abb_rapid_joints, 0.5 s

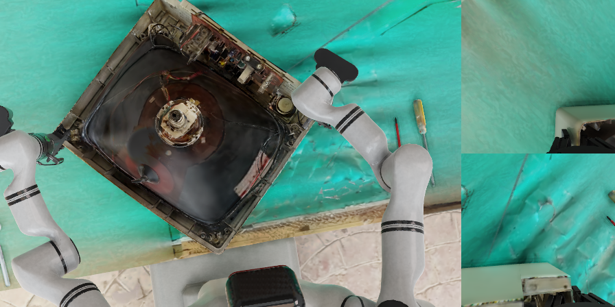R joints 71 90 -133 -46 -107 -90 256, 395 -242 109, -6 -21 -98, -68 -71 19, 18. L joints -45 -92 65 42 146 91 -211, 430 361 95, 15 -13 -98, 70 -68 20, 18. Camera 253 97 1449, 7 -9 -99, -15 -99 8
T_ROB_R: MoveAbsJ [70.6,90.5,-133.5,-45.7,-106.9,-89.9,256.2], vmax, fine, tool0;
T_ROB_R: g_MoveTo 17.6;
T_ROB_L: MoveAbsJ [-45.2,-91.8,65.0,42.1,145.9,90.9,-211.3], vmax, fine, tool0;
T_ROB_L: g_MoveTo 18.0;

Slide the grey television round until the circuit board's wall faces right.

T_ROB_R: MoveAbsJ [68.8,88.9,-134.5,-48.2,-106.7,-91.9,257.2], vmax, fine, tool0;
T_ROB_R: g_MoveTo 17.5;
T_ROB_L: MoveAbsJ [-48.0,-93.1,63.7,38.9,146.2,87.8,-210.9], vmax, fine, tool0;
T_ROB_L: g_MoveTo 17.4;
